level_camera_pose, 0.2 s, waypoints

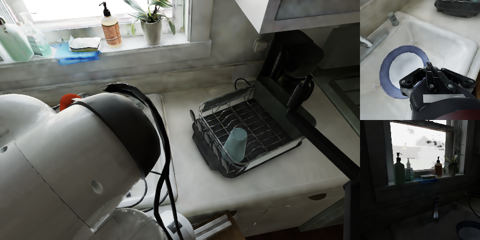R -274 760 381, 39 78 50, 72 9 -69, 4. Camera 835, 0 78 62, 100 0 0
R432690345539578550572509431004

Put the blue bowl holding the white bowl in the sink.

R420698349535577554576511435000
